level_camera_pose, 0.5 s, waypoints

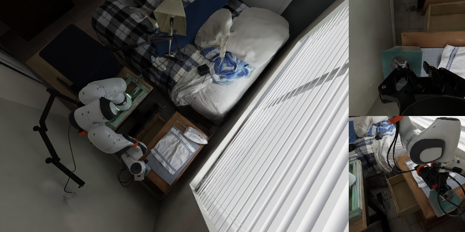R -274 1239 -139, -10 99 -7, 65 12 75, 47. Camera 1624, 0 97 24, 100 0 0
R432810215490599493565512575047

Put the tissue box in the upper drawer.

R433812213491599490565514574047
